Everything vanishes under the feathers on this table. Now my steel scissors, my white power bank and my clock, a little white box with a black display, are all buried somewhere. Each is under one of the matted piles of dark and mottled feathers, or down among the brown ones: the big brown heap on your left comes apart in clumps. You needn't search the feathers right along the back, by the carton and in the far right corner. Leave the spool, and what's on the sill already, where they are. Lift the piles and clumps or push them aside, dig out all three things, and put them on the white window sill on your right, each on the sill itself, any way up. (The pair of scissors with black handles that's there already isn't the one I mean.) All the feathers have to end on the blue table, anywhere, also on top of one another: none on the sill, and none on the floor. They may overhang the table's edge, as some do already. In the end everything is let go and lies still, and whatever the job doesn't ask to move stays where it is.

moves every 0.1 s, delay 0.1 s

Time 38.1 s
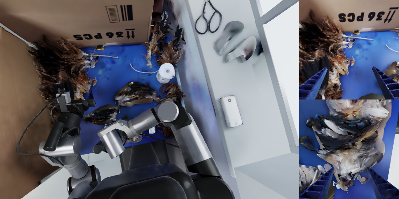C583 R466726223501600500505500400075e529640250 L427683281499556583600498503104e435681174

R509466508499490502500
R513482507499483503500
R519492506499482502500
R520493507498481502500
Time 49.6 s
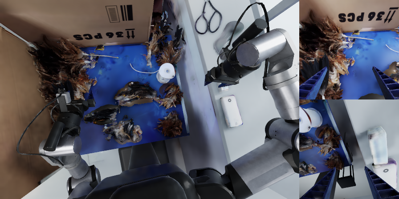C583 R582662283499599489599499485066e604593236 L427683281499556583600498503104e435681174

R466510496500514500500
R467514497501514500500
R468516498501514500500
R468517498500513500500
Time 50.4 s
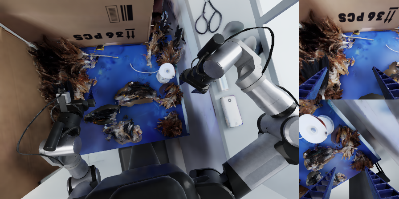C583 R556673282495600491584500446066e600596241 L427683281499556583600498503104e435681174

R469518500500514500500
R469518499500514500500
R469518499500514500500
R469518499501513500500
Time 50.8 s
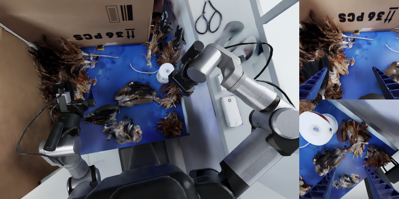C583 R542681283494600493567499426066e595599247 L427683281499556583600498503104e435681174

R470518500501514499500
R469518500500514499500
R469518500500513500500
R469518502501514500500
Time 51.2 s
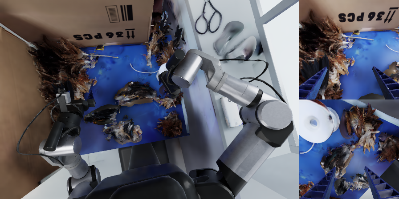C583 R529689283493600495550499413066e588602252 L427683281499556583600498503104e435681174

R470519503501515500500
R470519503500514500514
R471519504500514500514
R474519505500513499520
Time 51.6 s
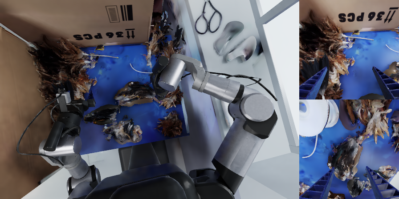C583 R517697284492600497529500404075e580606256 L427683281499556583600498503104e435681174

R479516504501511499513
R482513504501509500507e486513504
R490507502500505500500e493510502
R491506501500504500513
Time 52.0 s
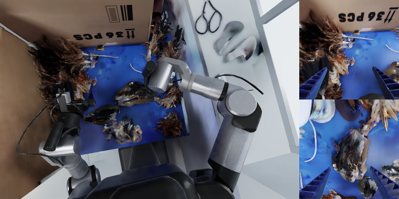C583 R509703285493600499515500401091e573610259 L427683281499556583600498503104e435681174

R490505503501505500513
R490506502500504500507
R493505503500503500500
R494505502500503500500
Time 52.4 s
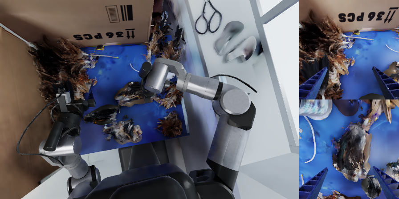C583 R506705286493600499508500400103e570612259 L427683281499556583600498503104e435681174

R495504501
R495504501500502500500
R495504502500503500500
R495504502500503500500
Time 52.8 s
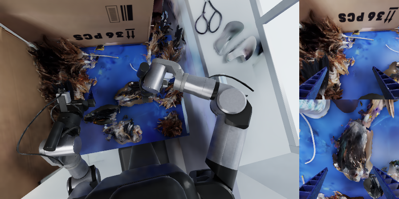C583 R504706286493600499505500400103e569613260 L427683281499556583600498503104e435681174

R497502501
hold
hold
hold
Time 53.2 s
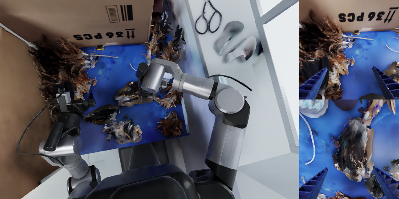C583 R503707286493600500503500400103e567614260 L427683281499556583600498503104e435681174

hold
R502511501501500498500
R505522501501500495500
R506526499500500495500
R505523501
R503517501
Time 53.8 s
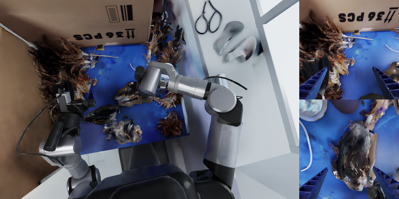C583 R504715287497600501503501400103e564618260 L427683281499556583600498503104e435681174

R502513500
R500511500
R501511501
R500509501
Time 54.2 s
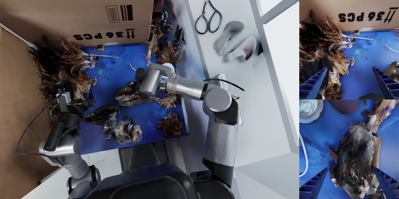C583 R505720287498600501502501400103e564620260 L427683281499556583600498503104e435681174

R500507501
R500506500
R500505500
R500505500
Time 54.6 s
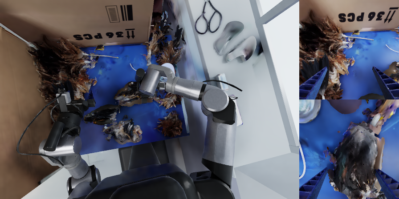C583 R505723287498600501502501400103e563622260 L427683281499556583600498503104e435681174

R500505501
R501505501
R500502501500500499494
R500501500500500499494
